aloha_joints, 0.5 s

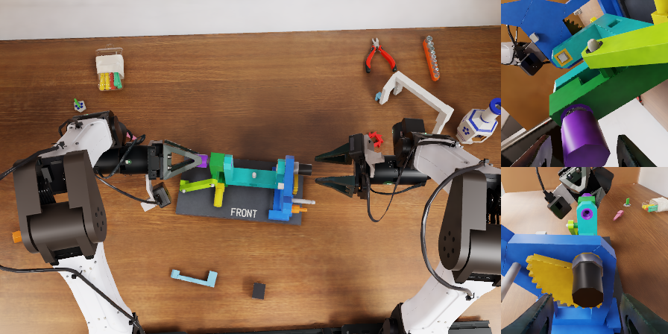R joints -7 111 60 -49 -80 -97, 322 -124 133, 11 98 -17, 99 -11 -4, 45. L joints 6 125 81 -73 80 -119, 358 127 128, 4 -99 -14, 53 13 -84, 43. Camera 33 35 906, 36 -2 -93, -4 -100 1
[0.109, 2.183, 1.408, -1.271, 1.401, -2.071, 0.46, -0.125, 1.930, 1.056, -0.850, -1.397, -1.699, 0.48]

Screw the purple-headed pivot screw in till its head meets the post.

[0.109, 2.183, 1.415, -1.276, 1.401, -2.072, 0.35, -0.125, 1.930, 1.056, -0.850, -1.397, -1.699, 0.48]
